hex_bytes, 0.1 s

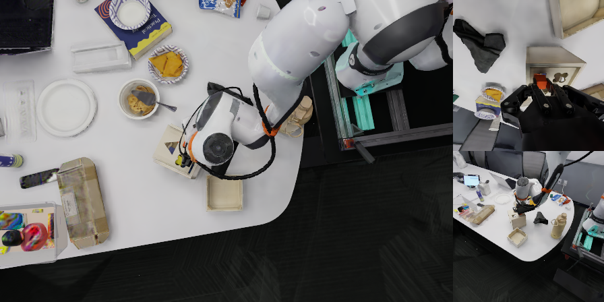R -118 978 113, -29 95 13, -43 0 -90, 29. Camera 1135, 0 100 9, 100 0 0

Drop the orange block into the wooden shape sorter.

80B7FE81E800800800FFF
